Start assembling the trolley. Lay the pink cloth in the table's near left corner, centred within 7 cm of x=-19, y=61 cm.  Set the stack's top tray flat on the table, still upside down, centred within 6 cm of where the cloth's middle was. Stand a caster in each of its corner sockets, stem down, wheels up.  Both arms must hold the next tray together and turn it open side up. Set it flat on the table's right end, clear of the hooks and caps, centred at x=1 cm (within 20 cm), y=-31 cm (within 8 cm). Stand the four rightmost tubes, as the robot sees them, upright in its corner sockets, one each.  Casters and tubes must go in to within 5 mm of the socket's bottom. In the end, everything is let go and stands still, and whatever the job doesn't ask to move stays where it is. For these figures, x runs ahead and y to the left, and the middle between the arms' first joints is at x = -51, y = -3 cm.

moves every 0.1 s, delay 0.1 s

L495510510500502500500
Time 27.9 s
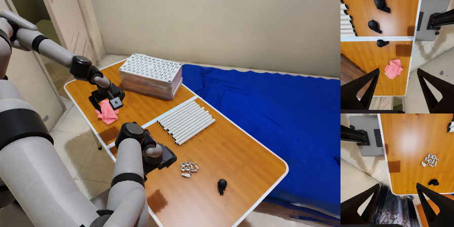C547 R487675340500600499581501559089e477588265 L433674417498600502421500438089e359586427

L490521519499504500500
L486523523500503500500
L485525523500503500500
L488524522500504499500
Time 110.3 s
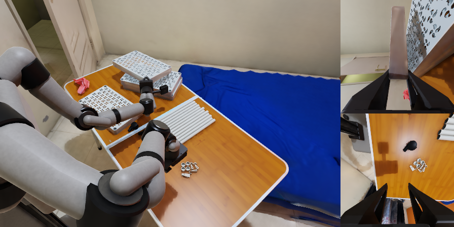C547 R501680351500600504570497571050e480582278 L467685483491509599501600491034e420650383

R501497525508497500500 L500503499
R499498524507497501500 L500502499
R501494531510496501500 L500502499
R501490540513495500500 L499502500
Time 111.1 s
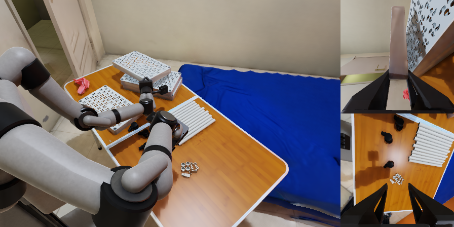C547 R503674373499596529562478575050e483586282 L467686482491510599501600490034e420650383

R499486536513496501500
R499485534514496501500
R499485532513496501500
R500480535515496501500
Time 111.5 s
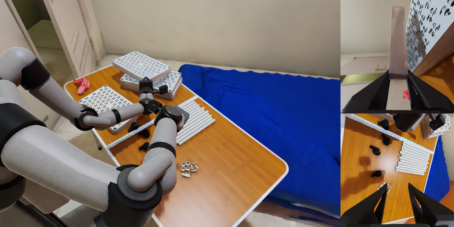C547 R503667387496589546557464574050e485589284 L467686482491510599501599490034e420650383

R500475540518496501500
R501470541520496502500
R501469539520496502500
R503468534520497502500
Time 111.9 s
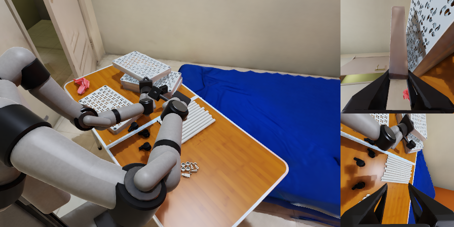C547 R504656403492574566553446566050e486594287 L467686482491510599501599490034e420650383

R503467531520498502500
R504465527520499502500
R505464524520498502500
R507463520520499502500
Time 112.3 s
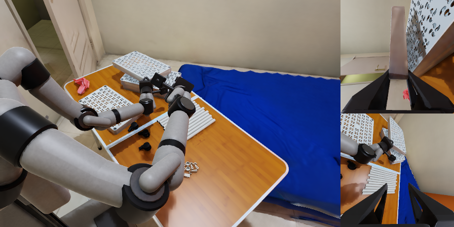C547 R506642414489553584551430551050e487598290 L467686482491510599501599490034e420650383

R510463517520500503500
R510463512520500503500
R512463508520500503500
R514464503520501503500
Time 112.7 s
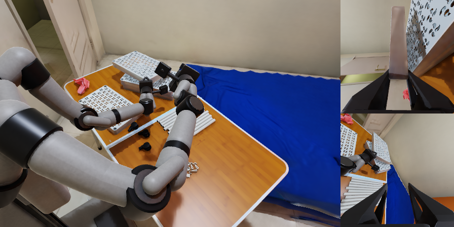C547 R510626420487527595552420530050e488603292 L467686482491510599501599490034e420650383

R515465500520502503500
R516465496520502502500
R518466493520502502500
R520468487520503502500e498519502
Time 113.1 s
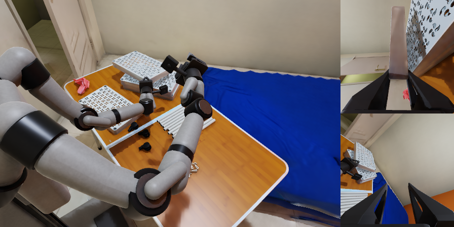C547 R516610420488499599554416506050e488608293 L467686482491510599501599490034e420650383

R521471484520503503500e498519501
R521476479519503502504
R521477477519504502504
R521479473518505502500
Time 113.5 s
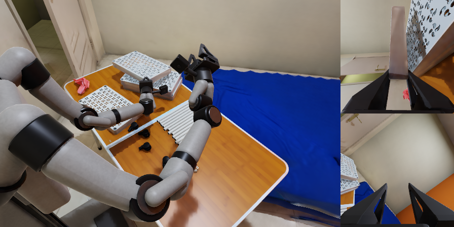C547 R524598412492471596556419480052e487614293 L467686482491510599501599490034e420650383

R519483473517504501500
R515491479512503501500
R516494478511504501500
R515491473513504501500
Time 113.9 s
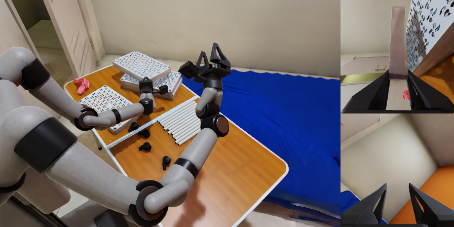C547 R531591402498452588555426461053e486618293 L467686482491510599501599490034e420650383

R516492473512504501500e494520499
R514497472512504501500e492525499
R512500470512504501500
R510501472512504501500
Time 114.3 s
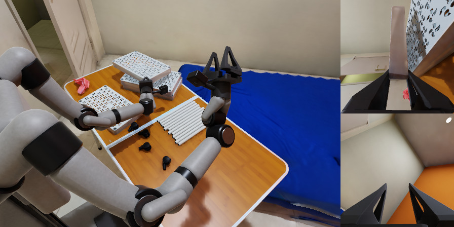C547 R538587390503437578552435445053e485625292 L467686482491510599501599490034e420650383

R512499469512505500500e490524502
R513500466512505500500e488528504
R511505466512504501500
R507510469511504501500
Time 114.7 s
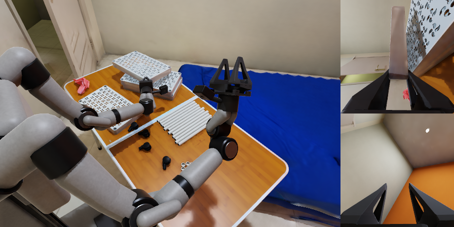C547 R543585377508424565548446431053e481633293 L467686482491510599501599490034e420650383

R509508466511505501500
R510507462511506501500e485525508
R506506476507504501500e485524512
R502511478507503501500
